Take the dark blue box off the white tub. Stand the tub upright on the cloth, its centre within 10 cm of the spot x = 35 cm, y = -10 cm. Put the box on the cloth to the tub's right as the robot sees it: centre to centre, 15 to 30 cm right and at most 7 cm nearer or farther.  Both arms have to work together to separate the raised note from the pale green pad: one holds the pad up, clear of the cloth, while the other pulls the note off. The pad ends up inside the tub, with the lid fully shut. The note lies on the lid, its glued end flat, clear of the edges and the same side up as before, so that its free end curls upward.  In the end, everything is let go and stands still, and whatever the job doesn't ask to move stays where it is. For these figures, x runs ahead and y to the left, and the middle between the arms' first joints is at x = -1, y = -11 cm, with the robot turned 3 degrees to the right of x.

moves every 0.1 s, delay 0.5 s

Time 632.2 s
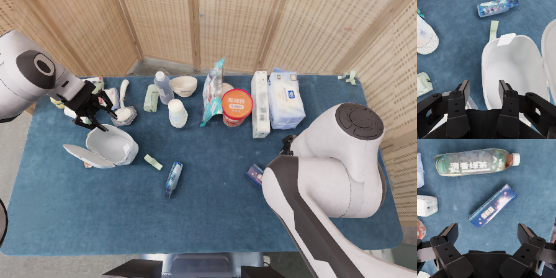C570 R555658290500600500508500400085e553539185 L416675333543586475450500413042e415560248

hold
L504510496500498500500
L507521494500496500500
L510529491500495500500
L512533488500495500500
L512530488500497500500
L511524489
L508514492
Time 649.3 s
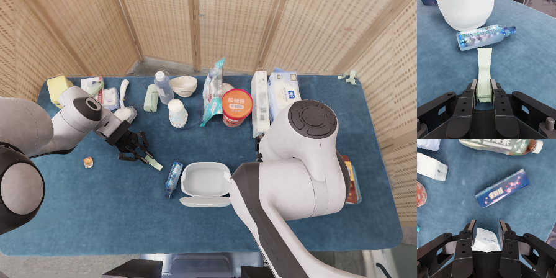C570 R536656292502600502534501406032e551539186 L443703309564561454442500418017e414574260

R458499510495481498500 L505451490498497499490
R457499510495481497500 L507454488497491498490
R456499511495480497500 L508460487497486498490
R459499511495481497500 L508468486497484498490
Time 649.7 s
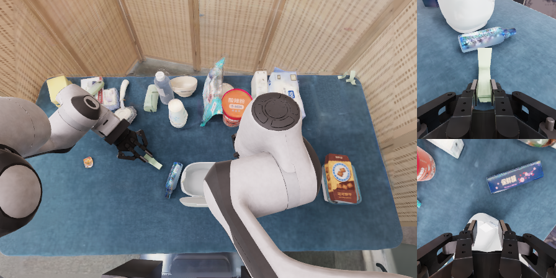C570 R523655294503600501551500414032e550539190 L443700310564562455442501418017e415571258

R456499511495481497500 L507472484497482498490
R455499511495480497500 L508474485498480499490
R458499511495481497500 L508476486498480499490
R456499511495481497500 L509475486499480500490
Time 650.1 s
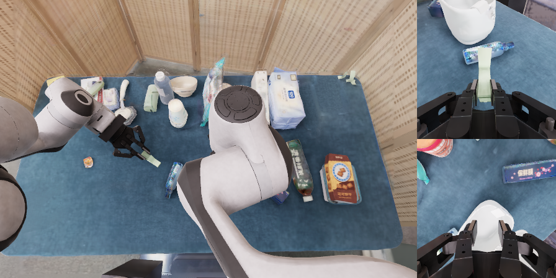C570 R510653296504600501566498425032e548540195 L444689310565564458445502416017e416564252

R455499512495480497500 L509474486499480500490
R458500512495481497500 L509475487499482500490
R456502511495481497500 L507477489499484500490
R455503509495481497500 L506480491499486500490
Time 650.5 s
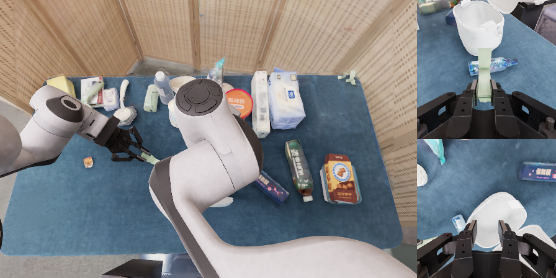C570 R499652297505600501578497437032e546541200 L446683306571562467457501410017e417558245

R458504508495482497500 L504484494499488500490
R458507505496484497500 L503488496499492500490
R462509503496487497500 L502491499499495500490
R466510502496489497500 L502493502499496499490
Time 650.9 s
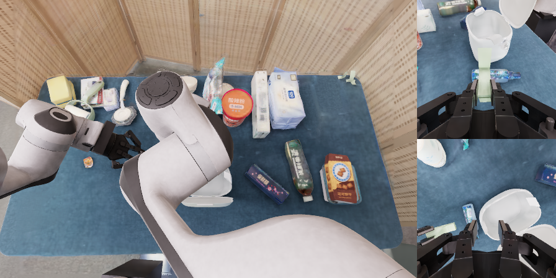C570 R486651299506600501588495453032e543542206 L448678303576561480474501403017e419551236

R471509501496491496500 L502494504499497499490
R476508502497493496500 L502495504499497499490
R485506503497495497500 L501495504
R488506503497496497500 L501496504
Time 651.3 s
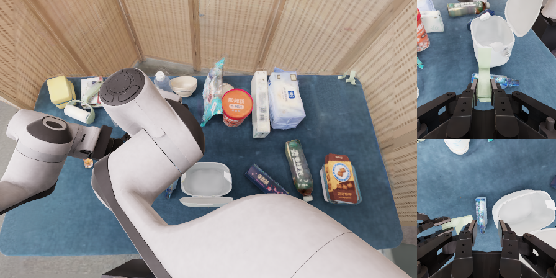C570 R472651300507600501595494471032e539545213 L450674300578562488485501401017e421547228

R490506503497496497500 L501496503
R490506502498496497500 L502498502
R489506501498496497500 L502498501
R489506500498496497500
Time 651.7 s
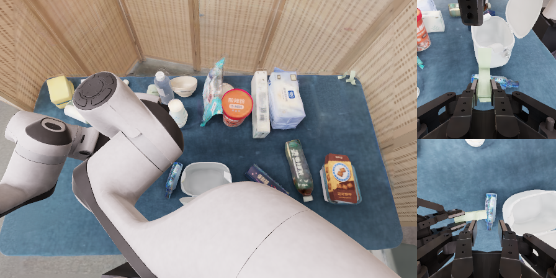C570 R463652299507600500598493479032e536547218 L450673299578562490486501401017e422546227

R490506500497496497500
R491506501497497497500
R495506502497498497500
R497505503498498497500
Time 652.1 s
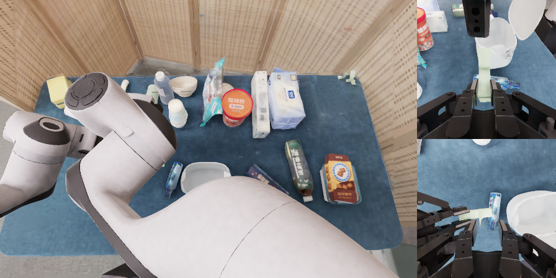C570 R460653299507600500598493482032e535548220 L450672300578562491488500401017e422546227

R499505503498499497500
R500504502498499497500
R500504502498499497500
R500504502498499497500
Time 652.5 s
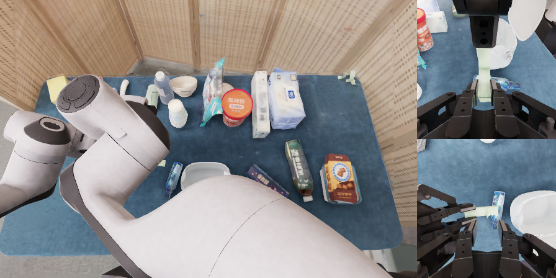C570 R457653299507600500599493484032e534549221 L450672300578562491488500401017e422546226

R499504502498499497500
R499504502
R499502502
hold
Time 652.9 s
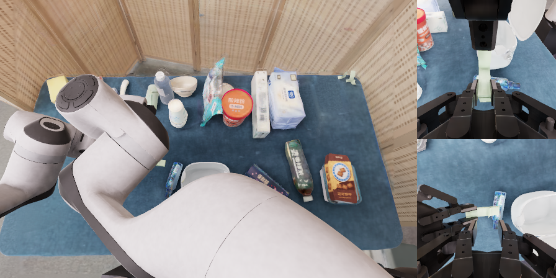C570 R457654299508600500599493485032e534549221 L450672300578562491488500401017e422546226

hold
R502499500
R502499499
R502499499
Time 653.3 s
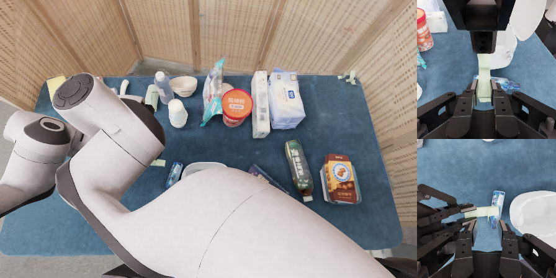C570 R456655299510599498599490486032e533550223 L450672300578562491488500401017e422546226

R501499498
R501499498
R501499499
R502499499
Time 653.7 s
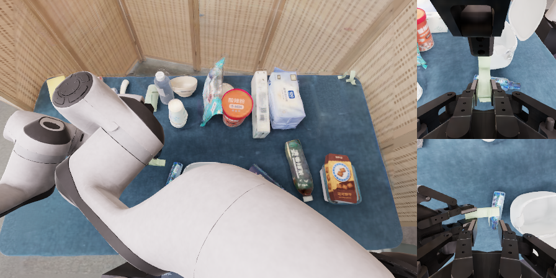C570 R456655300510599498598489486032e532551224 L450672300578562491488500401017e422546226

R503507498
R504515498
R505523497501499500500
R504529497
R501529499
R499526500
R497522501
R496519502502500503500
R496515502502501503500
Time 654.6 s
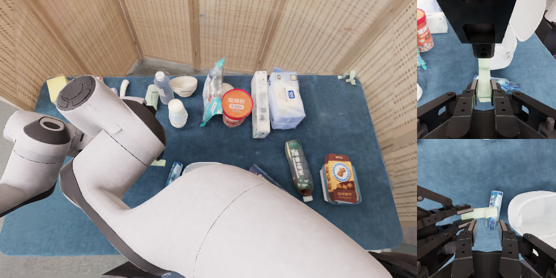C570 R458657299512599498598488487032e532551224 L450672300578561491488500401017e422546226

R495511502502501503500
R495508502
R495506503
R495506503501501502468
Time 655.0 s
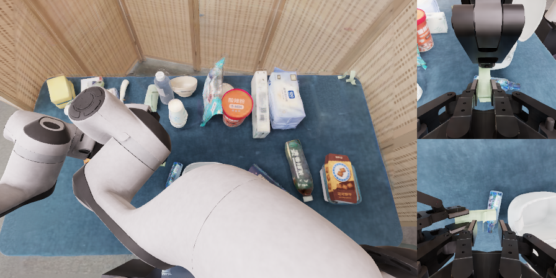C570 R459664298513599497598487488032e532552225 L450672300578561491488500401017e422546226

R497505502501501501468
R498504501501501501472
R498503501501501501482
R499501500500501500492
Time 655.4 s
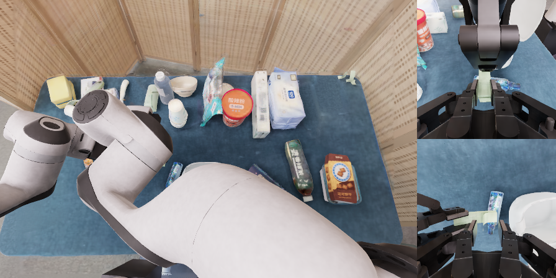C570 R459665298512599498599488488032e532552226 L450672300578561491488500401017e422546226

hold
hold
hold
hold
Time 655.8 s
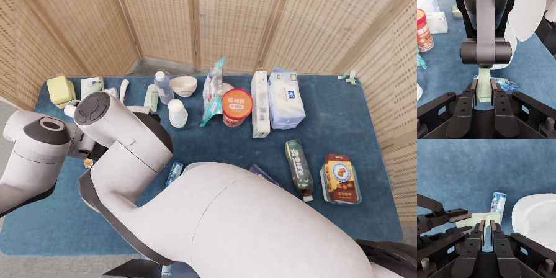C570 R458667298510599499599490488005e532552226 L450672300578561491488500401017e422546226

hold
hold
hold
R504495499
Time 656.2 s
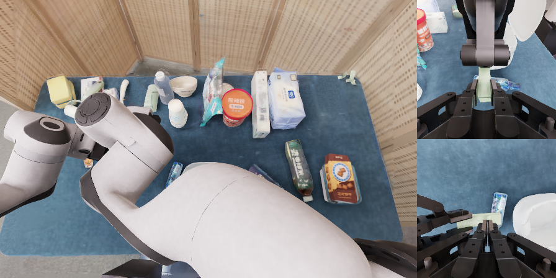C570 R458667298510599499599490487002e532552226 L450672300578561491488500401017e422546227

R507490499
R510486499
R514482498
R524477497
R533474494
R544475492
R552478489499497501499
R555481488499497502499
R556486488499496502499
R555490490499496503499
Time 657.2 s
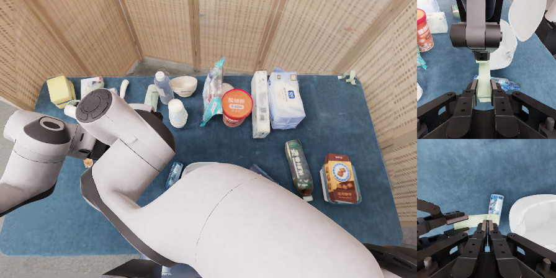C570 R461664300511599500598489485002e533551225 L450672301578561491488500401017e422546227

R554494492500496504499
R553496493501496505499
R552497494501496505499
R551497494501495505499
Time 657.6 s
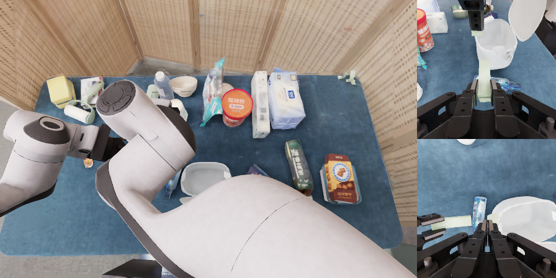C570 R474659300512599499598488486002e538547218 L450672301578561491488500401017e422546227

R551497494501495505499 L507497498500500502490
R550496495502495505499 L514493496500500504490
R550496495502496505499 L520489494500500506490
R549496495502496505499 L531482491501499510490
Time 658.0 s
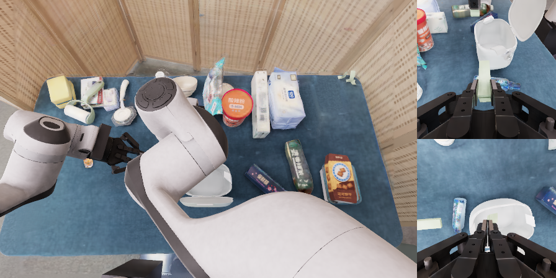C570 R489658300511599498599489487002e542544211 L450672300578561490488500401017e422546227

R549497495502495505499 L538477488502497514490
R548497496502495505499 L542474485503496516490
R533497496502496504499 L530480486503496513490
R533497496502496504499 L530482485503495514490
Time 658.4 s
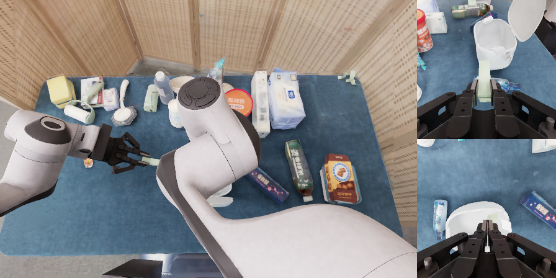C570 R505659300509600498599491490002e546542206 L451672300578561490487500401017e422546226

R535497496502496505499 L530486486503494514490
R541497497503496505499 L535487485503494516490
R547497498503496505499 L536490485504494518490
R549497498503496505499 L533492486505494520490
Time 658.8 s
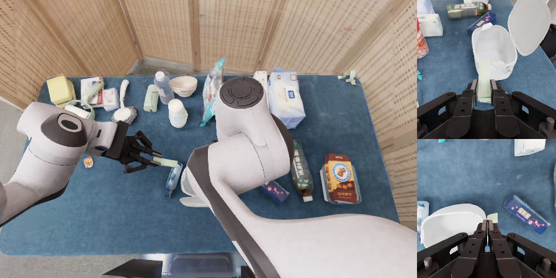C570 R518659301508600498599492492002e548541202 L460667299573567488486498401017e427543220

R548497497502495505499 L527495486505495521490
R547497497502495505499 L524498487505494522490
R544497498503495505499 L523501489505494521490
R540497498503496505499 L521503490505494520490
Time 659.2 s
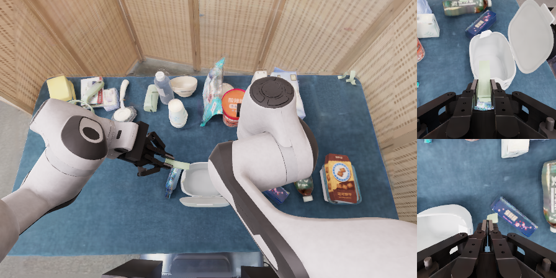C570 R531659301506600498600494494002e550540200 L472662296565576489487497401017e433541209

R527497498503496504499 L514502493505495514490
R519497498503497504499 L513502494505495513490
R513497498503497503499 L512502496505495513490
R510497498503497503499 L513502496506495513490
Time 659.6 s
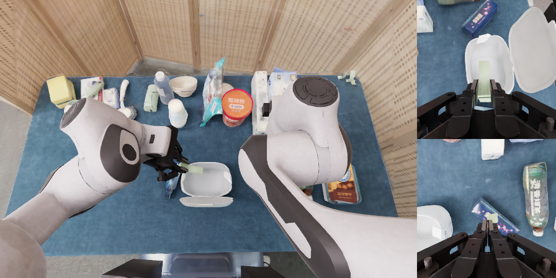C570 R546659302504600497600496496002e553540199 L483661292549586491490496401017e437540201

R510497498503497503499 L515501497506496511490
R509497498503497503499 L514500498505496509490
R506497498503497503499 L509498501505497506490
R503497498503497503499 L508498502505497505490
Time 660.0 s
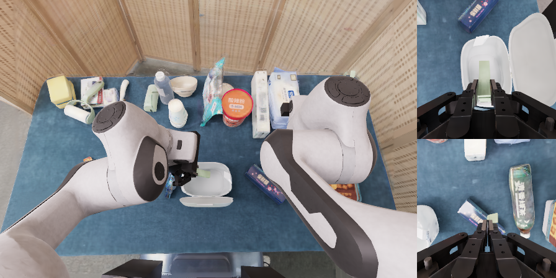C570 R556659302503600498600497497002e554540198 L489662290536593493492495400017e439540198

R501497499503498503499 L508498503505497505490
R500497499503498503499 L510499502504497506490
R500498499503498503499 L512499502504497506490
R500498499503498503499 L512499503504497504490
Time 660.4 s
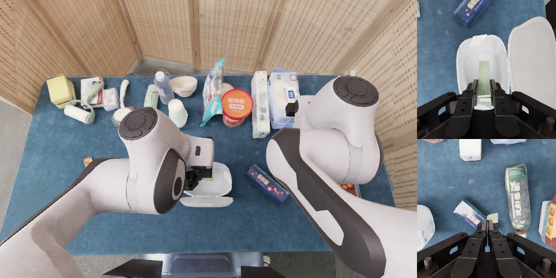C570 R559659302502600498600498498002e555540198 L493663288526596494494496400017e441540198

R500498498503498502499 L509499504504497502490
R500498497 L506500505503497501490
R500498497 L504500506503498500490
R499498498 L504500506503498500490
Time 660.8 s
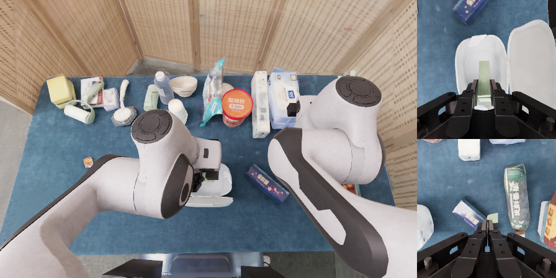C570 R560659302502600498600498498002e555540198 L495663287520598495494496400017e442540197

L504500506503498500490
L504500505503498500490
L503500503
R500501501
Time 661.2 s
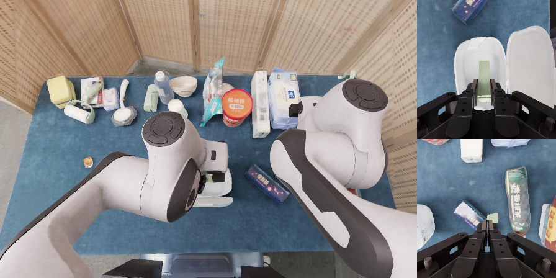C570 R560659302500600500600500500002e555540197 L496663286518598496495497400017e442540197

R500501501
R500501501
R500501501
R500501501
